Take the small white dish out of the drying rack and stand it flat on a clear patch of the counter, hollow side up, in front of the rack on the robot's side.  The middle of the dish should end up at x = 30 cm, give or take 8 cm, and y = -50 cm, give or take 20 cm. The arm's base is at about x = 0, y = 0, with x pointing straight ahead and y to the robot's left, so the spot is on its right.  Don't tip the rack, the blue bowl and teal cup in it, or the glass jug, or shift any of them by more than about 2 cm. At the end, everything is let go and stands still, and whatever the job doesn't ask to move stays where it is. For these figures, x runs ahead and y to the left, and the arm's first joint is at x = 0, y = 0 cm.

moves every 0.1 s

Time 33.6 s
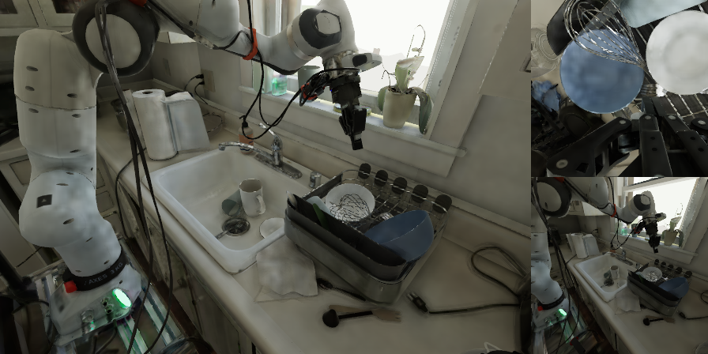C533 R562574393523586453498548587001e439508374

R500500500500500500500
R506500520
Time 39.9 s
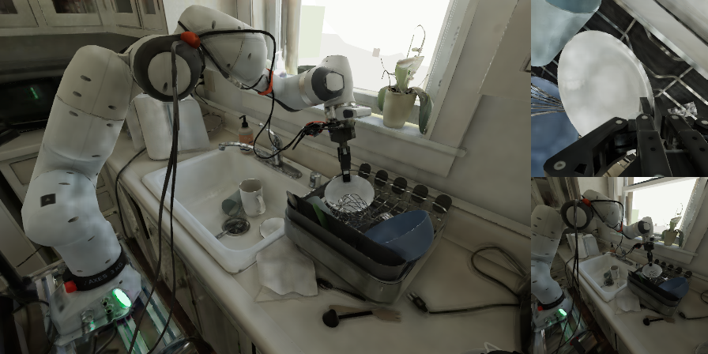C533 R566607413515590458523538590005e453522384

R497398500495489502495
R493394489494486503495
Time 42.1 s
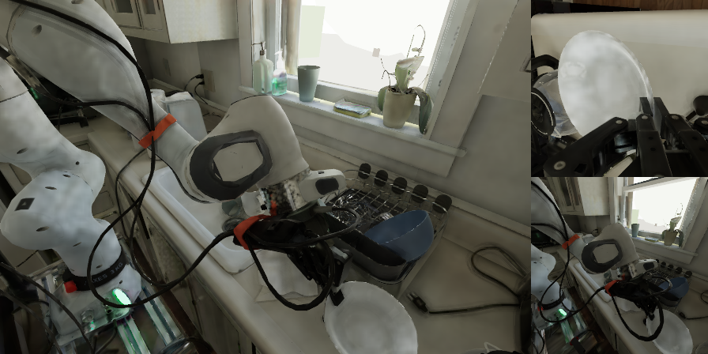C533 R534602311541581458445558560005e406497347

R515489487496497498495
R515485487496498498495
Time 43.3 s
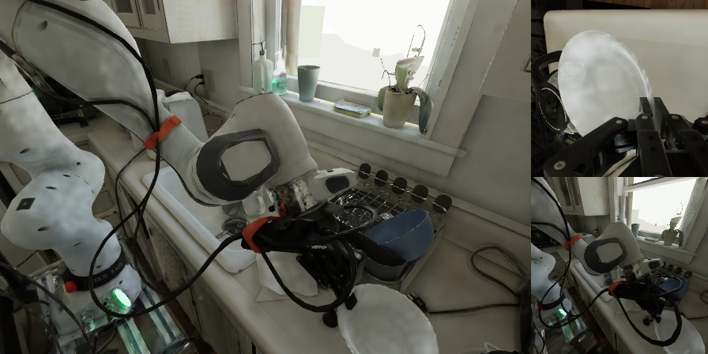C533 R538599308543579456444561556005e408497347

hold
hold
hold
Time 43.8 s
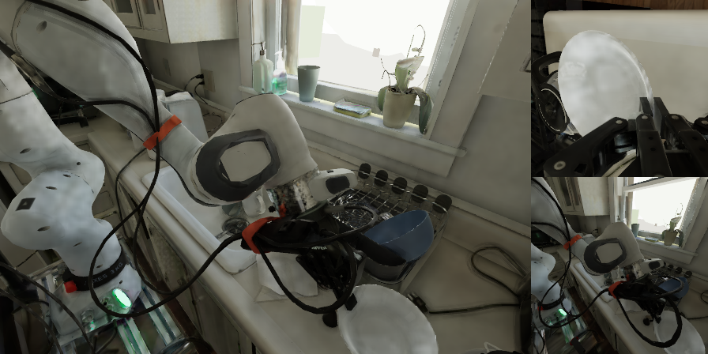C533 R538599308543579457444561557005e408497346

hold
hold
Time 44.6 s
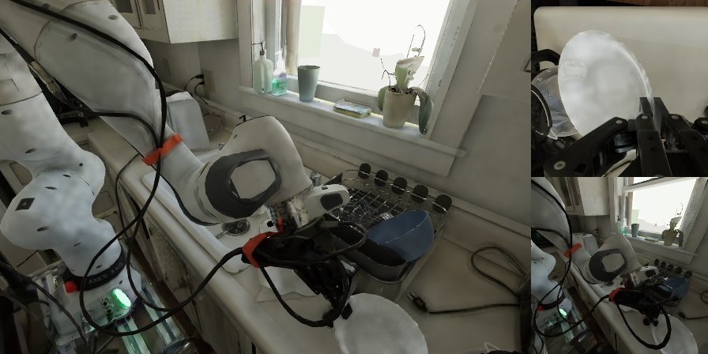C533 R538611309544578456444562555005e416498348

R499587497
R501573496
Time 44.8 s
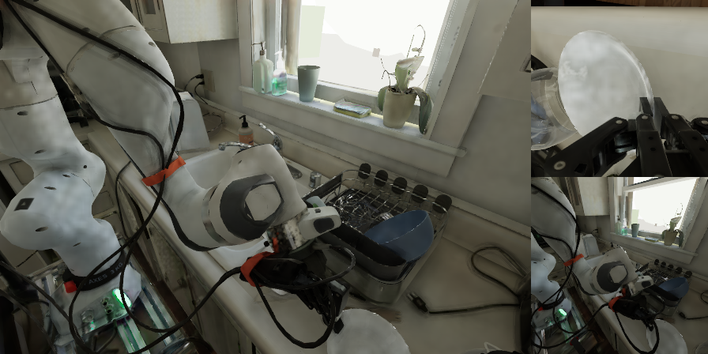C533 R536623309543579456443562555005e425500349

R505558495
R508541495
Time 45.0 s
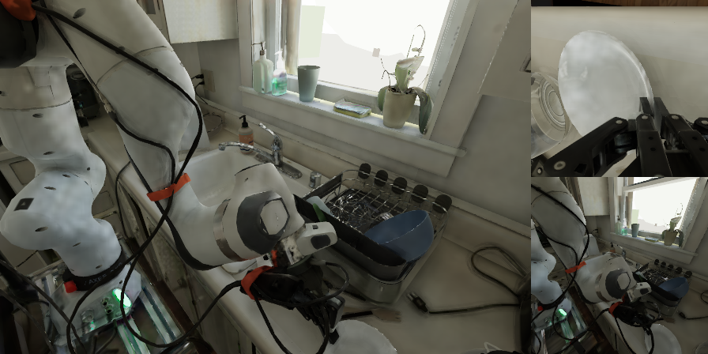C533 R536631309543579456443561555005e432502350

R508531495
R506520495
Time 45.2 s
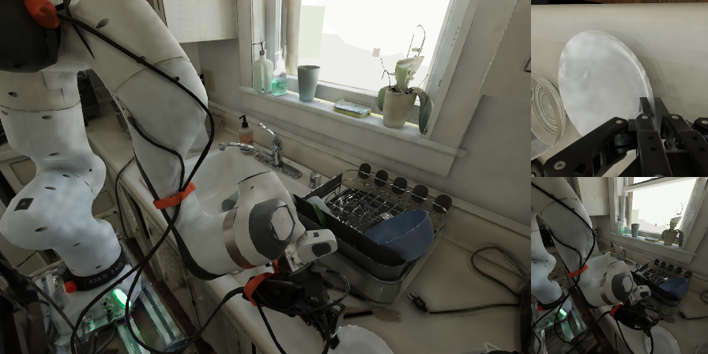C533 R537635309543579456443562555005e436504351

R505513496
R503508496
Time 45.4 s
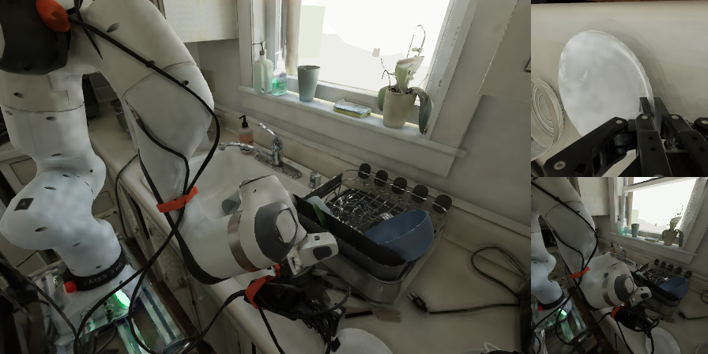C533 R538637309543579455444562555005e438505351

R502505497
R501504497
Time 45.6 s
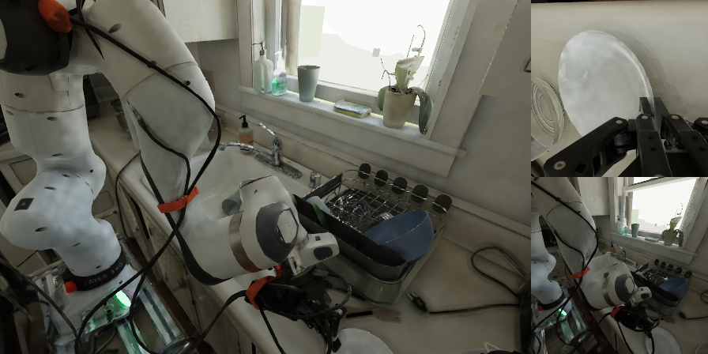C533 R538637309543579456444562555005e438505351

R500505497
R500505497
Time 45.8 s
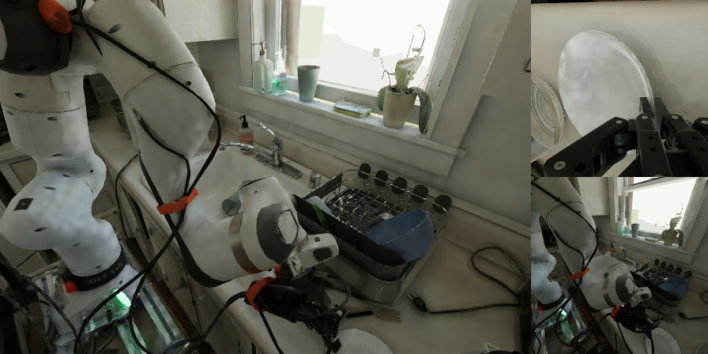C533 R538637308543579456444562555005e438505351

R500504498
R501502500
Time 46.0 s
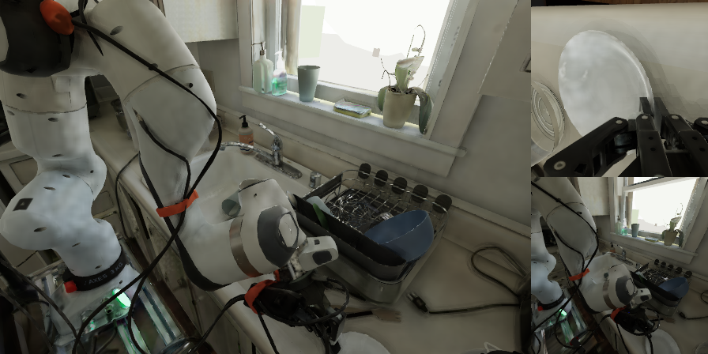C533 R538638308543579456445562556005e439506351

R502501502
R501500502
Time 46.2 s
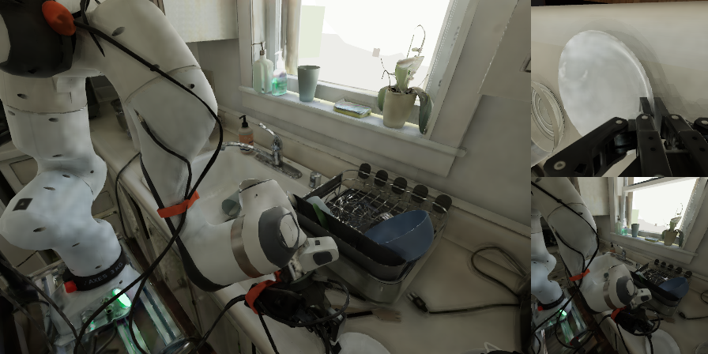C533 R538638308543579456445562556005e439506351

R501499502
hold
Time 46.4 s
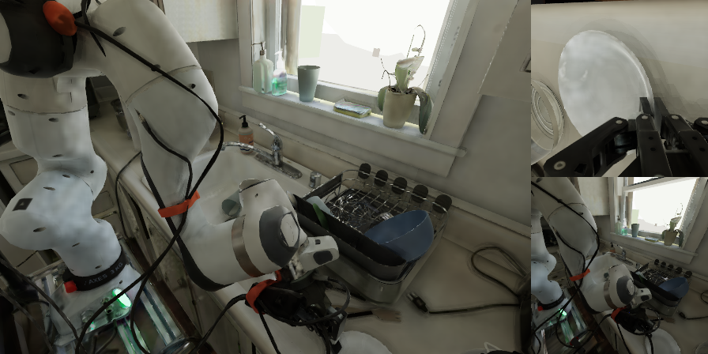C533 R538638308543579456445562556005e439506351

hold
hold
hold
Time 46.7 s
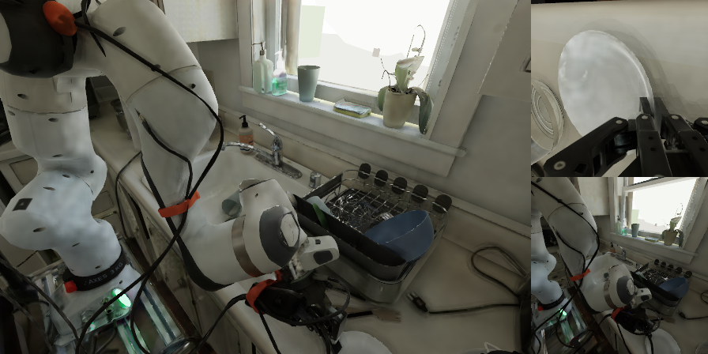C533 R538638308543579456445562556005e439506351

R499499499500500500514
R499499500500500500513
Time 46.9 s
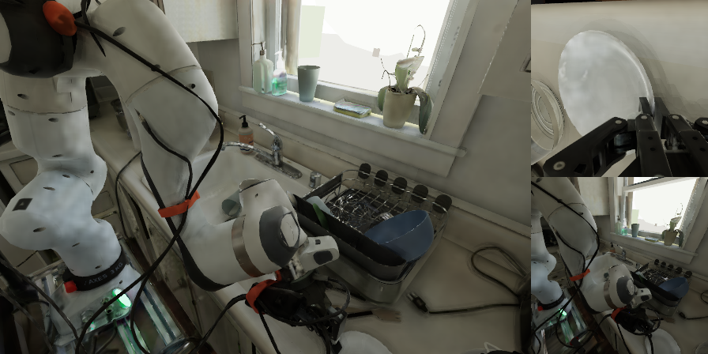C533 R538638308544579456445562556010e439506351

R499499500500500500512
hold
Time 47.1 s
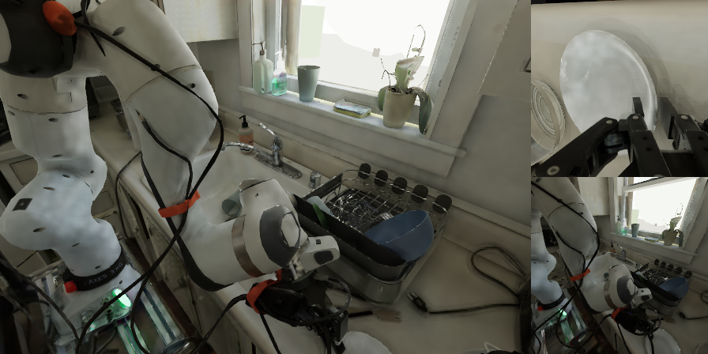C533 R539638308544579456445562556018e439506351

R498501501
R498501501
R498501501
R498501501
R498501501
R498501500
R498501500
R493492505
R488483510
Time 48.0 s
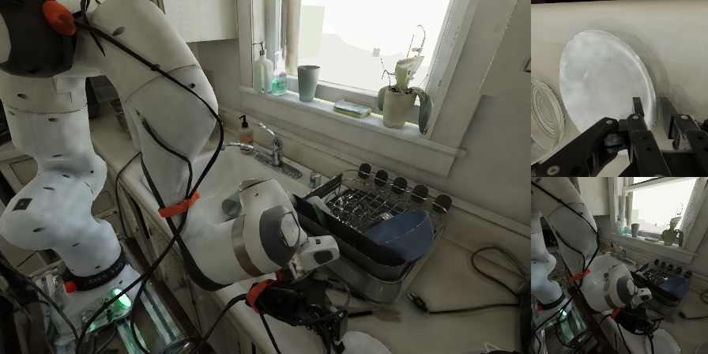C533 R538637309544579457445562557018e439506350

R483466515500500501521
R478451519499500501521
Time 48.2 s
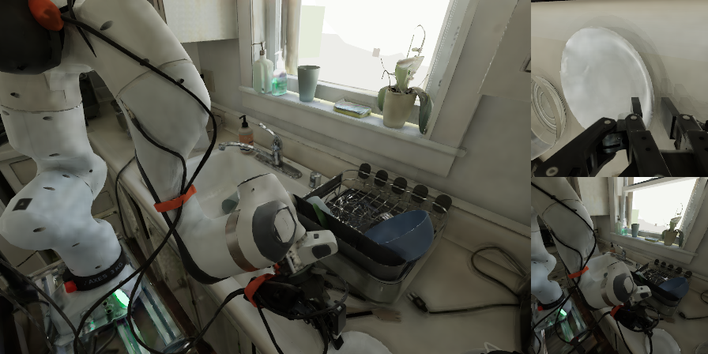C533 R538634311544579457445561557025e435504350

R476440518498500501540
R474436518498500501540
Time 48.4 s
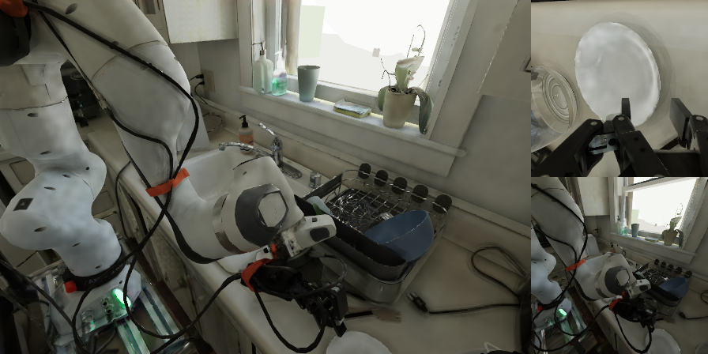C533 R536625313544579457446562557042e426500349

R475445515498500501540
R476456512499500502537
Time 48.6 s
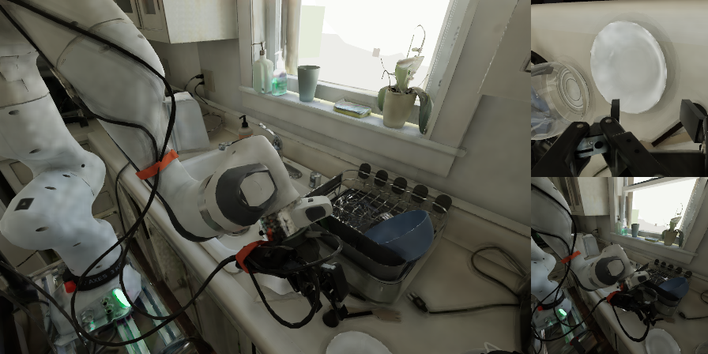C533 R535616315545578456446563556060e416498348

R480475508499500503529
R484489505499500503520
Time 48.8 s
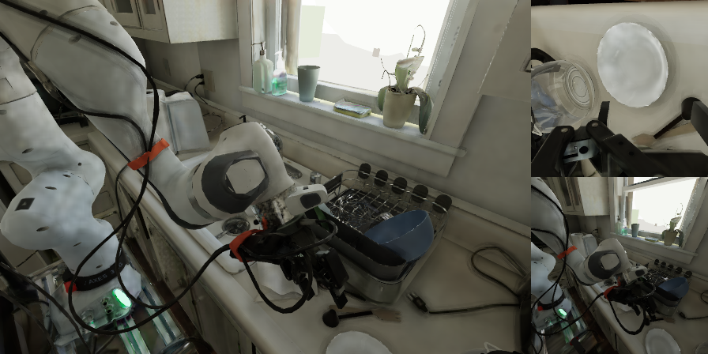C533 R533612316546578456447563556077e410497347

R488498503499500503511
R491502502499501503500
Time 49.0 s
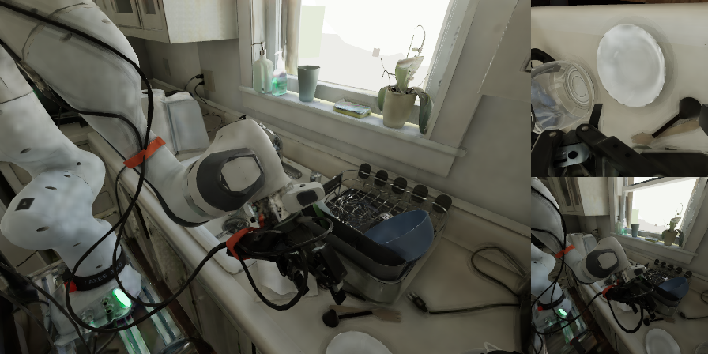C533 R531611316546578457446563556084e409497347

R493502502499501503500
R495501501499501503500
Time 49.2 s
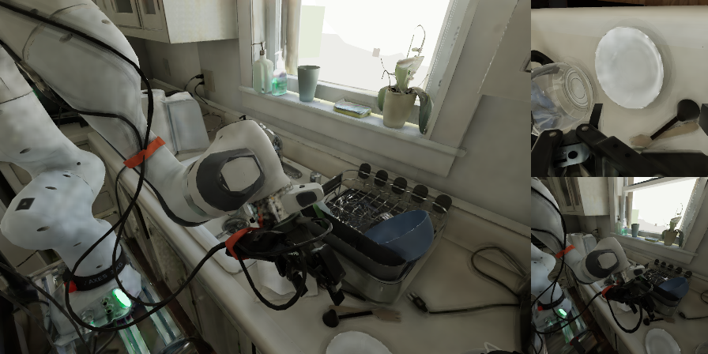C533 R531612316545578456446563556084e409497347

R496500502
R497499501
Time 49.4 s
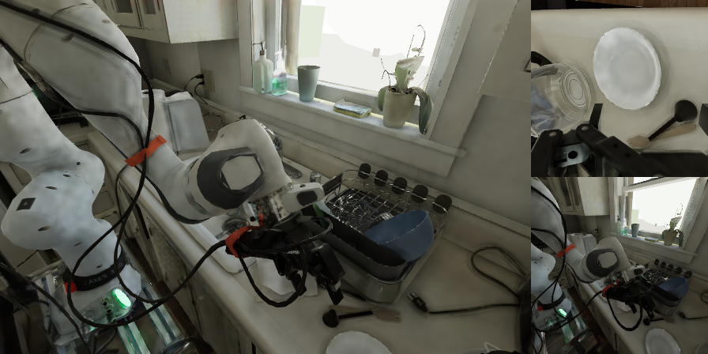C533 R530612316544578456445562556084e408497347

R498499500
hold
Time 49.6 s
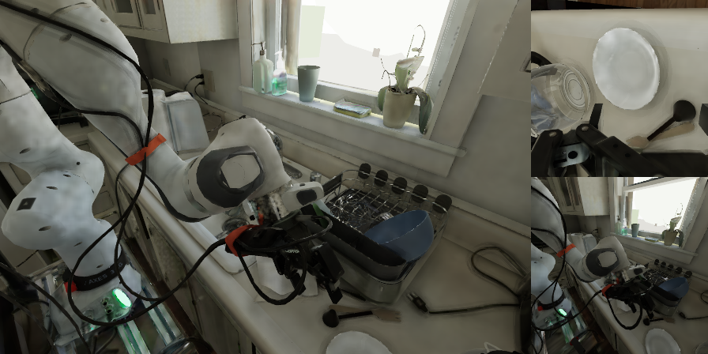C533 R530612317543578455445562556084e408497347

hold
hold
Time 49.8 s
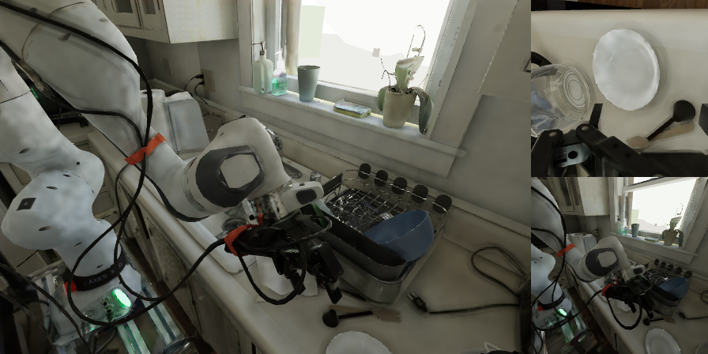C533 R530611317543578455445562556084e408497347

hold
hold
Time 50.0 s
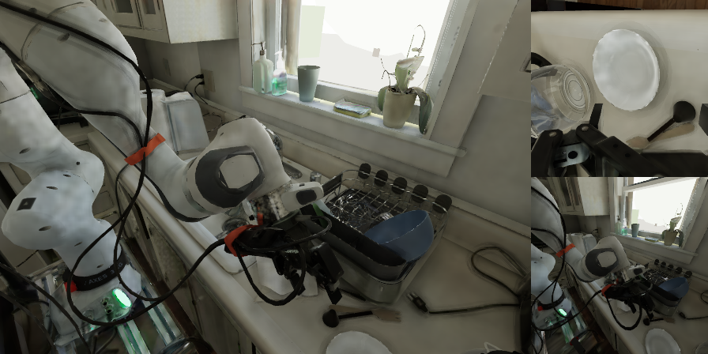C533 R530611316543578455445562556084e408497347

hold
hold
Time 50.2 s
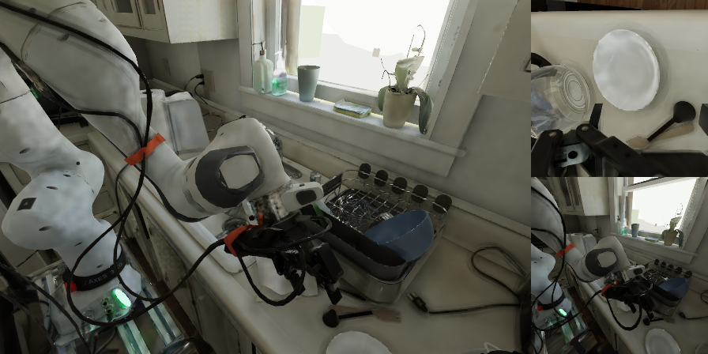C533 R530611316543578455445562556084e408497347

hold
hold
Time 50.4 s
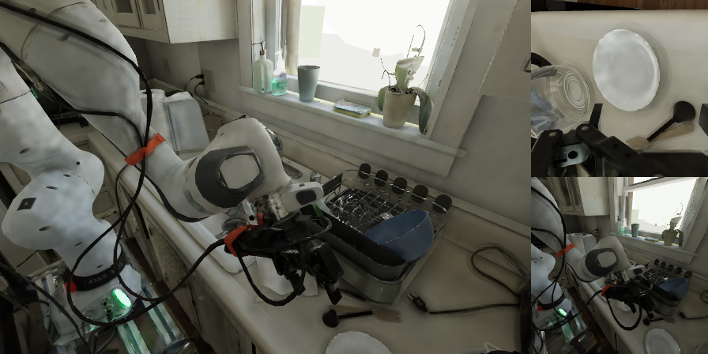C533 R530611316543578455445562556084e408497347

hold
hold
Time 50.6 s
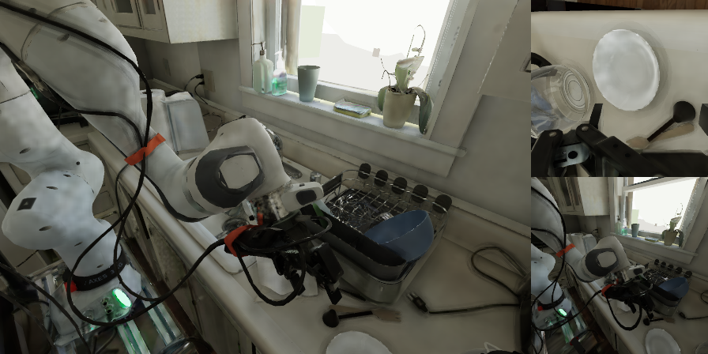C533 R530611316543578455445562556084e408497347

hold
hold
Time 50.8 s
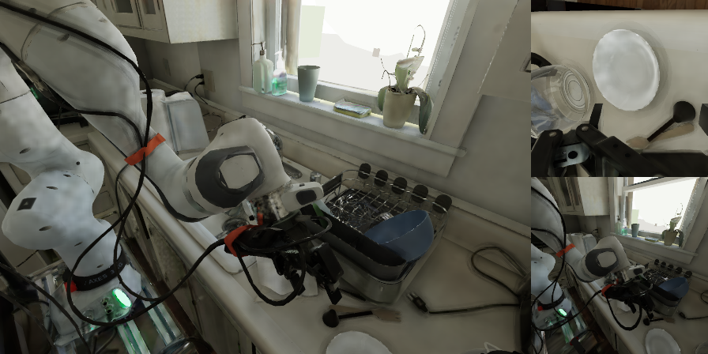C533 R530611316543578455445562556084e408497347

hold
hold
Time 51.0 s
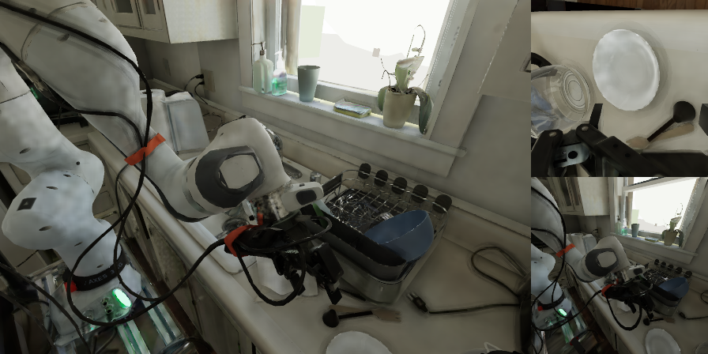C533 R530611316543578455445562556084e408497347

hold
hold
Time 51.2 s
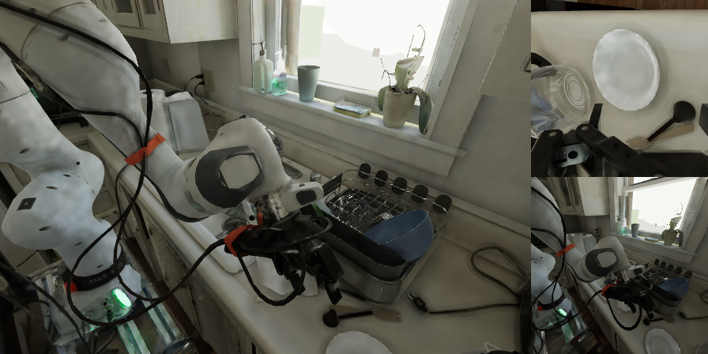C533 R530611316543578455445562556084e408497347

done
